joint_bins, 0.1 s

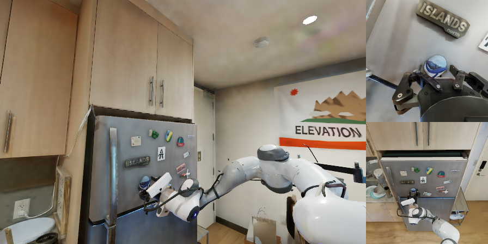R joints -58 73 73 -111 156 130 -81, 796 102 445, 97 14 17, 5 -88 47, 87. Camera 19 541 709, 73 -68 10, -68 -73 1

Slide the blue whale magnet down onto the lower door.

128 129 129 128 128 129 127 254
